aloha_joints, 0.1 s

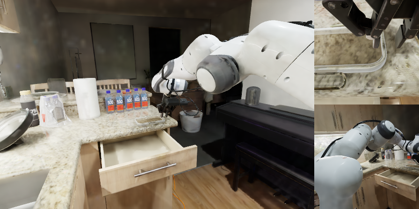R joints 14 58 -29 -65 41 138 -17, 859 -45 34, 39 5 -92, -7 -99 -9, 32. Camera 9 418 356, 87 -42 -25, -44 -90 -3
[0.253, 1.010, -0.506, -1.138, 0.714, 2.400, -0.300, 0.36]

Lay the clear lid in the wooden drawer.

[0.243, 1.015, -0.493, -1.133, 0.734, 2.425, -0.306, 0.36]
